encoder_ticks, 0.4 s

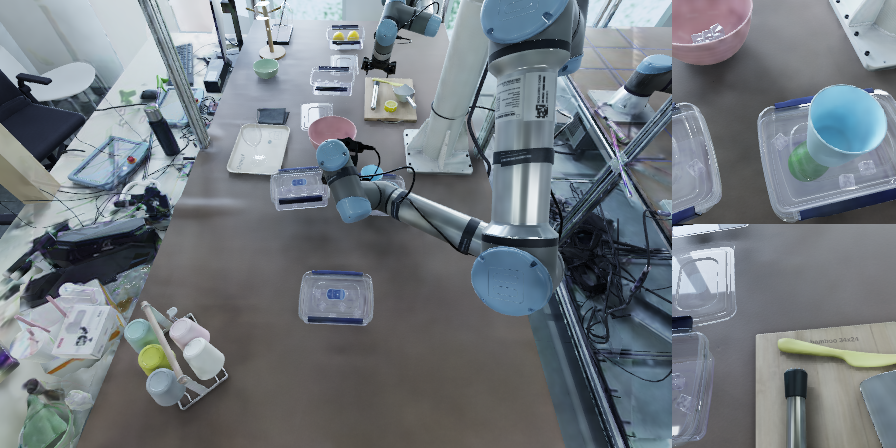R joints 16 -75 130 -132 92 172, 247 -353 141, 2 -51 -86, -99 10 -8, 88. L joints -52 -87 -109 -134 -146 34, 359 378 186, -15 -46 -88, -97 22 5, 88. Camera 368 1123 1015, 3 -59 -81, -100 -4 0
2229,1199,3528,547,3098,4007,88,1455,1054,806,528,387,2430,88

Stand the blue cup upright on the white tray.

2229,1199,3528,547,3098,4007,88,1521,1063,775,447,372,2452,88
